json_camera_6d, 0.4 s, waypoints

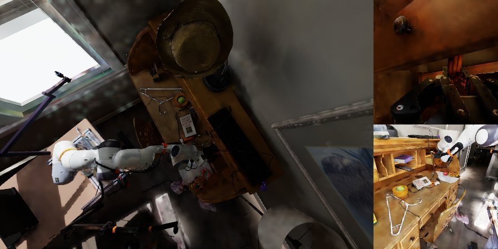R 219 199 1032, 84 16 52, 13 -99 9, 20. Camera 1302, 0 -16 -99
{"arm": {"position": [0.219, 0.199, 1.032], "rotation": [-0.527, 0.004, 0.850, 0.132, -0.988, 0.086], "gripper": 0.020}}

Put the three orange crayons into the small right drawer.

{"arm": {"position": [0.227, 0.199, 1.054], "rotation": [-0.640, 0.075, 0.764, 0.077, -0.984, 0.162], "gripper": 0.000}}
